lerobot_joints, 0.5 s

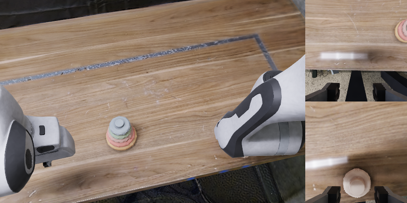R joints -1 9 -6 -163 5 173 41, 348 -301 63, 0 -1 -100, -14 -99 1, 41. L joints -1 -25 2 -165 1 140 45, 340 253 211, 0 0 -100, 0 -100 0, 41. Camera 18 57 888, 53 -13 -84, -24 -97 0
{"right_j1.pos": -1.1, "right_j2.pos": 9.1, "right_j3.pos": -5.7, "right_j4.pos": -163.4, "right_j5.pos": 5.4, "right_j6.pos": 172.6, "right_j7.pos": 41.2, "right_grip.pos": 53, "left_j1.pos": -1.1, "left_j2.pos": -24.6, "left_j3.pos": 1.9, "left_j4.pos": -165.0, "left_j5.pos": 0.9, "left_j6.pos": 140.4, "left_j7.pos": 44.9, "left_grip.pos": 53}

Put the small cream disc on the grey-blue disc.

{"right_j1.pos": -1.0, "right_j2.pos": 8.6, "right_j3.pos": -5.8, "right_j4.pos": -163.8, "right_j5.pos": 5.3, "right_j6.pos": 172.5, "right_j7.pos": 41.2, "right_grip.pos": 54, "left_j1.pos": -1.1, "left_j2.pos": -23.7, "left_j3.pos": 1.8, "left_j4.pos": -164.4, "left_j5.pos": 1.0, "left_j6.pos": 140.4, "left_j7.pos": 44.9, "left_grip.pos": 53}
